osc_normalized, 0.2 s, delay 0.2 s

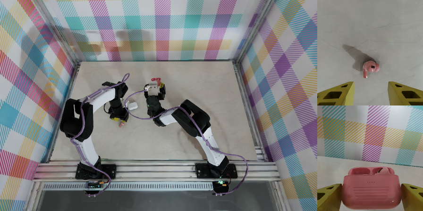R 456 2 132, 100 -8 0, -8 -98 17, 60. L 271 201 48, -20 -1 -98, -22 -97 5, 35. Camera -150 -24 942, 50 1 -87, 0 -100 -1

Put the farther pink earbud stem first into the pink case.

[0.000, 0.000, 0.000, 0.000, 0.000, 0.000, 0.59, -0.001, -0.002, -0.060, -0.001, 0.000, -0.041, 0.23]
